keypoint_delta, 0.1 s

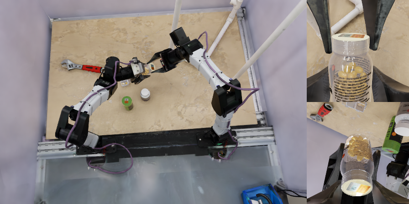R -11 1004 452, -70 72 -4, 41 35 -84, 39. L -38 1041 451, 91 25 34, 30 19 -94, 51. Camera 1215, -1 96 27, 100 1 0

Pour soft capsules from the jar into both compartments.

R500503501516514466483485532 L500501498486494543510509466
